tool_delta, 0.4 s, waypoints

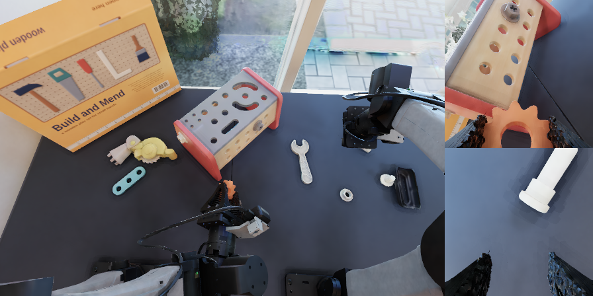R 334 560 276, 15 95 27, -10 28 -95, 44. L 0 515 106, 13 25 96, 58 76 -28, 47. Camera 614, -2 92 39, 100 3 0

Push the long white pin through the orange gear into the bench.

R530491496478498540501 L528497527500512530456
